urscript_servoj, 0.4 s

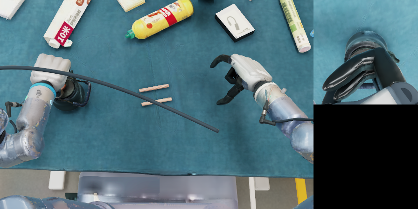R joints 33 -77 16 -109 -42 50 -17, 380 -137 122, -12 81 -57, 99 14 0, 96, tips -29 75 128, -37 158 129, -35 80 77, -48 80 63, -63 76 56. L joints -58 -85 13 -108 21 87 43, 373 282 79, -2 -9 -100, 99 -14 -1, 21, tips 11 100 102, 33 121 130, 34 76 83, 44 79 65, 61 78 58. Camera -4 1 854, 40 2 -92, 6 -100 0
servoj([0.5805, -1.3382, 0.2872, -1.9015, -0.7344, 0.8789, -0.2910]) # right
rq_move(19) # right
set_thumb([-0.029, 0.075, 0.128]) # right
set_index([-0.037, 0.158, 0.129]) # right
set_middle([-0.035, 0.080, 0.077]) # right
set_ring([-0.048, 0.080, 0.063]) # right
set_little([-0.063, 0.076, 0.056]) # right
servoj([-1.0142, -1.4899, 0.2284, -1.8844, 0.3640, 1.5135, 0.7442]) # left
rq_move(203) # left
set_thumb([0.011, 0.100, 0.102]) # left
set_index([0.033, 0.121, 0.130]) # left
set_middle([0.034, 0.076, 0.083]) # left
set_ring([0.044, 0.079, 0.065]) # left
set_little([0.061, 0.078, 0.058]) # left

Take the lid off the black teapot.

rq_move(6) # right
set_index([-0.038, 0.158, 0.130]) # right
servoj([-1.0433, -1.4146, 0.2159, -1.9809, 0.3493, 1.5355, 0.7590]) # left
rq_move(255) # left
